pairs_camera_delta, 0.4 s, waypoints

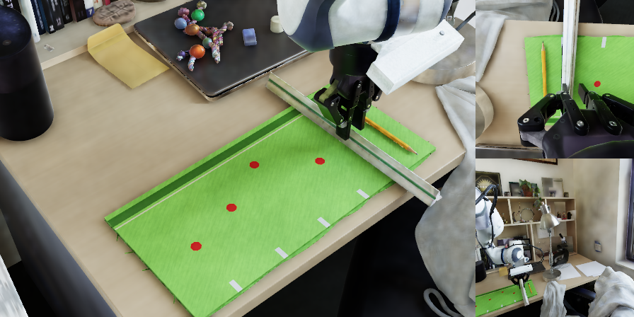R 162 -48 966, 4 71 70, -76 47 -44, 27. Camera 701, -1 -70 -71

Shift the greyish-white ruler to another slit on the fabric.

position x=+0 y=+1 z=+12 rotation rx=+1.2 ry=-1.0 rz=+0.9 grip=-1
